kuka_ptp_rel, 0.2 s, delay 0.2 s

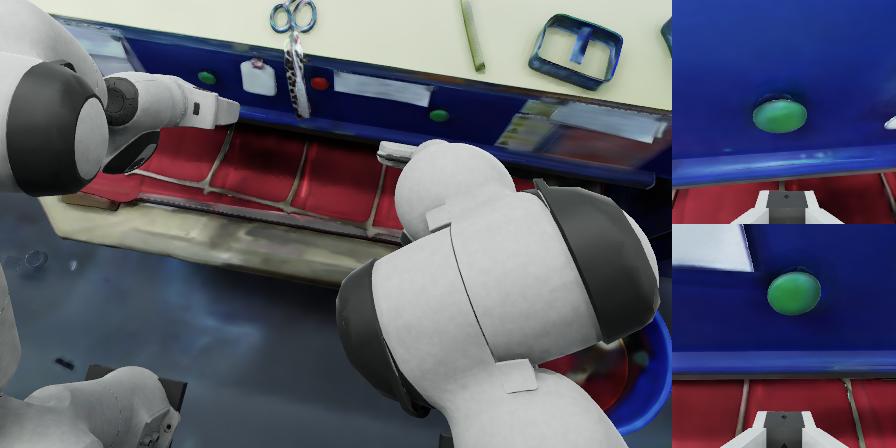R joints 51 50 -35 -129 -20 204 99, 564 -138 213, 56 0 -83, -1 -100 0, 0. L joints -7 44 19 -127 38 208 12, 593 339 226, 54 -4 -84, -7 -100 0, 0. Camera 157 -25 1015, 28 5 -96, 18 -98 0

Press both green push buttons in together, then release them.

R: PTP_REL {A1 -0.63, A2 0.11, A3 0.03, A4 0.54, A5 -0.05, A6 0.25, A7 -0.37}
